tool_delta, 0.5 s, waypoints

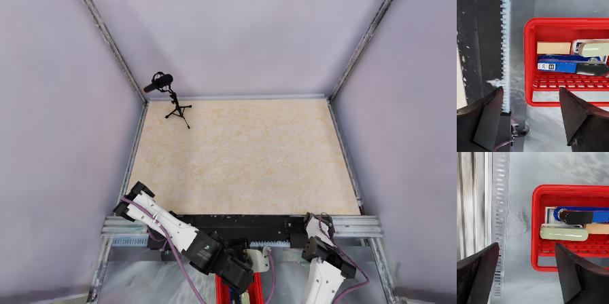R 19 772 -214, -56 83 -6, -9 1 100, 70. L 0 775 17, 46 89 3, 8 0 -100, 70. Camera 973, -3 87 49, 100 3 0

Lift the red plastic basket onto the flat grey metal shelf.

R498505497499498500501 L500497497501499501501
